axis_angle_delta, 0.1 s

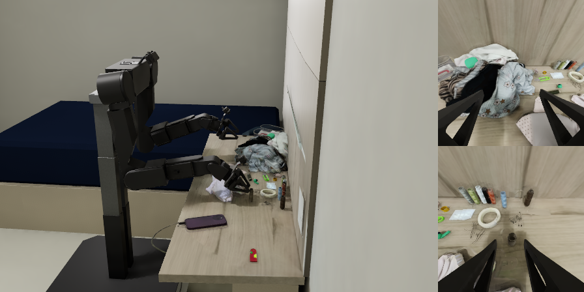R 510 -164 60, 82 0 -57, 1 -100 1, 46. L 438 237 157, 93 0 -38, 1 -100 0, 99. Camera 561 -1765 824, -10 93 -34, 99 10 0

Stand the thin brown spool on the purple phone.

right position: 1.1 -0.1 -1.3; rotation: 0.57 0.63 -0.54 1.1; gripper: 4.5
left position: 0.0 0.2 -0.1
